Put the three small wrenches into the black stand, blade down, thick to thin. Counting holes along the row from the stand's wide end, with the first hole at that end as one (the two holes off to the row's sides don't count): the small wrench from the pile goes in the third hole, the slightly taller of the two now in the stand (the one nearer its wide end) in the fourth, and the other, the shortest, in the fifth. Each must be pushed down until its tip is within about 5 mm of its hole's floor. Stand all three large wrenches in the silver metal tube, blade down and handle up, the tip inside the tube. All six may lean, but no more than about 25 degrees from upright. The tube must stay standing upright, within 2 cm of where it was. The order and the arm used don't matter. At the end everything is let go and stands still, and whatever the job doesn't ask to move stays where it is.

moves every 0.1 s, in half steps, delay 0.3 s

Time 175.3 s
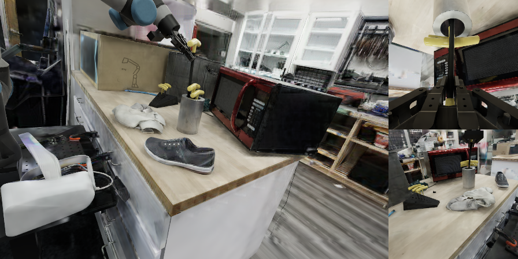C522 R499505448574565486525492597011

R503540506
R501538506
R501536506
R501534506
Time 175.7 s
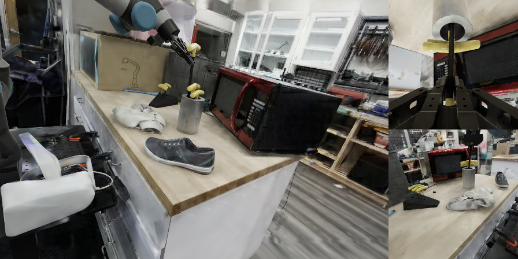C522 R499509448574565486525492597011

R503532506
R503530504
R503524504
R501522504
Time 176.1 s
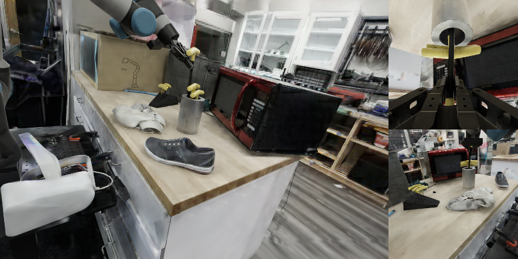C522 R499513448574565486525492597011

R501520504
R501520504
R501520504
R501520504
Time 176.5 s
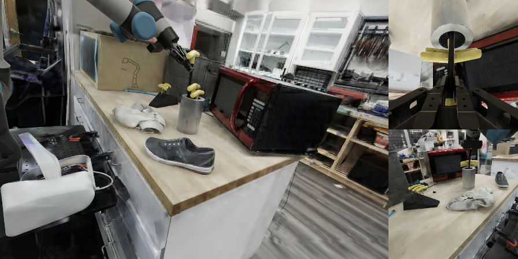C522 R499515449574565486525492597011

R501518504
R503518504
R503516504
R503516504
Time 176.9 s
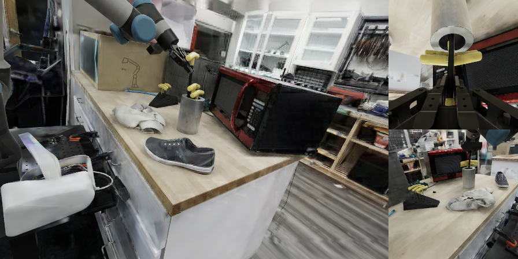C522 R499517449574565486525492597011

R501516504
R501514504
R501514504
R501514504
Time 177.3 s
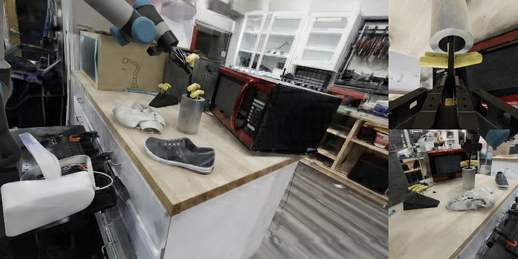C522 R499518449574565486525492597011

R501514504
R501514504
R500514502
R500514502
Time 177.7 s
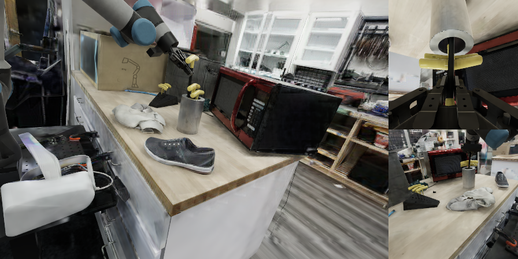C522 R499519449574565486525492597011

R500512502
R500512502
R501510504
R501508504
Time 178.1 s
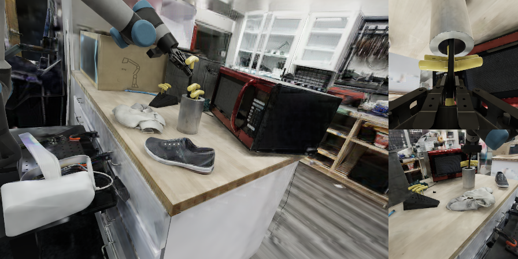C522 R499520449574565486525492597011

R503506504
R500506502
R500506502
R500504502
hold
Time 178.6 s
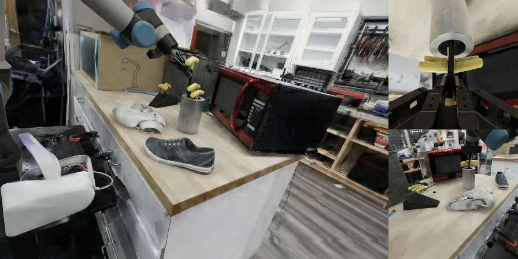C522 R499521449574565486525492597011

hold
R500500500500500500514
R500498500500500500513
R500498500500500500513
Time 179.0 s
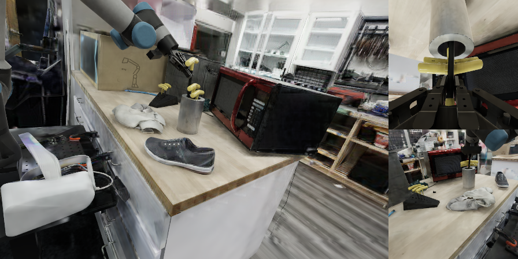C522 R499521449574566486525493597011

R500498500500500500513
R498494500500500500505
R494490501
R484478502
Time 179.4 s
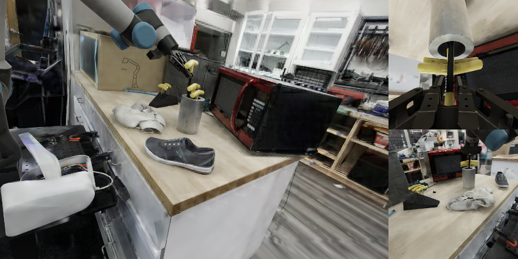C522 R499521449574566486525493597024

R474466504
R459442508500500498540
R445424510502502498540
R431402514502502498540
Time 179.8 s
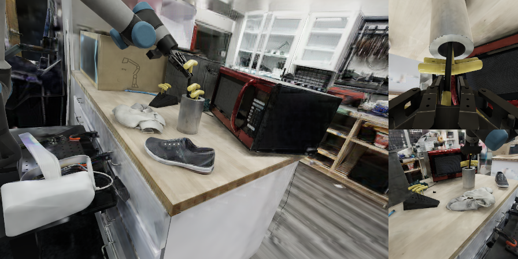C522 R498520449574566486525493597024

R419388515502502498540
R427396514500500500540
R437408511500500500531
R456436506500500500521
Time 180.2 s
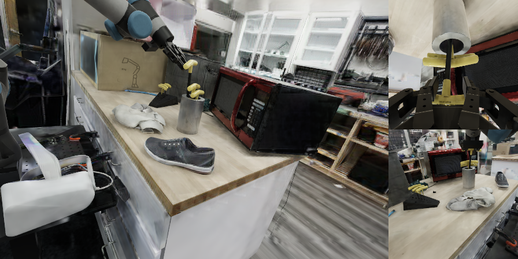C522 R490510451574565486525493597059

R472458504500500500521
R484474500502500500508
R492484499
R496490499
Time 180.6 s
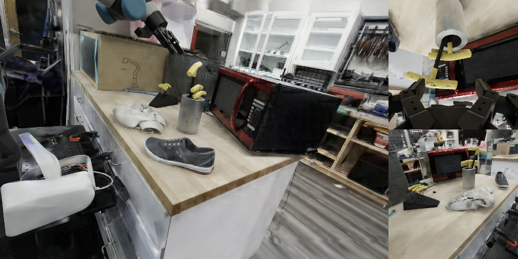C522 R485502452574566485525493597084

R498492500
R498494500
R500496500
hold
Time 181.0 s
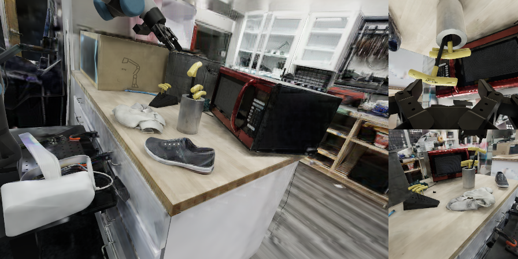C522 R484501452574566486525493597085

hold
hold
hold
hold
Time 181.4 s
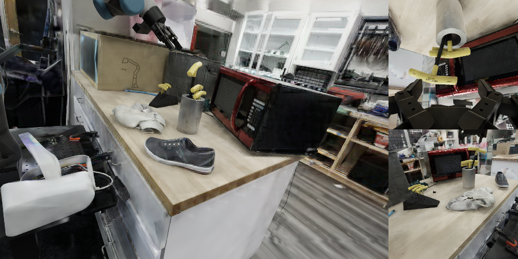C522 R484500452574566486525492597085

hold
hold
hold
hold
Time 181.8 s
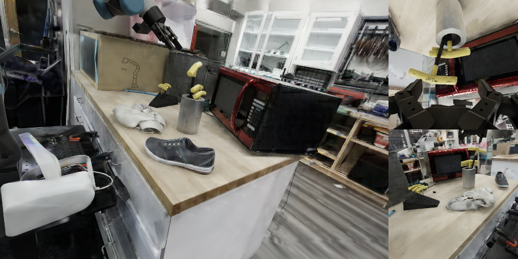C522 R484500452574566486525492597085

hold
hold
hold
hold
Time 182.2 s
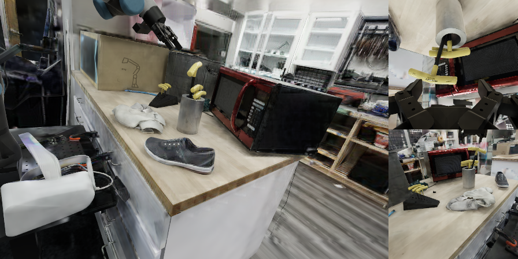C522 R484500452574566486525492597085

hold
hold
hold
hold
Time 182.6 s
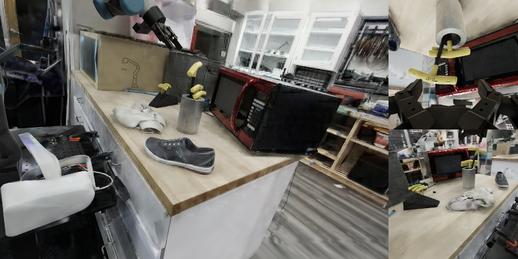C522 R484500452574566486525492597085

done
